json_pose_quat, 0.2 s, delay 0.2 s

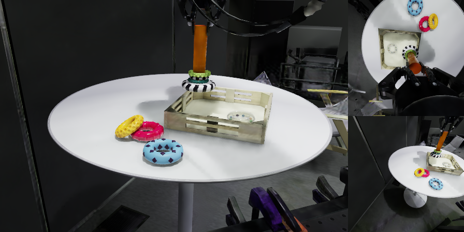R 679 14 261, -3 -1 -100, 57 82 -2, 39. Camera -159 380 366, 88 -30 -38, -32 -95 1
{"arm": {"position": [0.679, 0.014, 0.261], "rotation": [0.014, -0.297, -0.955, 0.008], "gripper": 0.039}}

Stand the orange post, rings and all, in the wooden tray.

{"arm": {"position": [0.715, -0.039, 0.241], "rotation": [0.006, -0.301, -0.954, 0.006], "gripper": 0.000}}
